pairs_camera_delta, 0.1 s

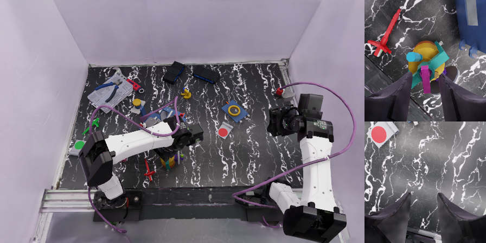R 353 20 855, -16 -15 98, 97 -23 12, 36. L -66 119 890, -38 15 91, 64 -67 38, 35. Camera 962, -1 -50 -87

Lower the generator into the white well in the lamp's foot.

R: position x=+0 y=+0 z=+0 grip=+1 | L: position x=+2 y=+1 z=+0 rotation rx=-0.1 ry=+0.3 rz=+0.0 grip=+1
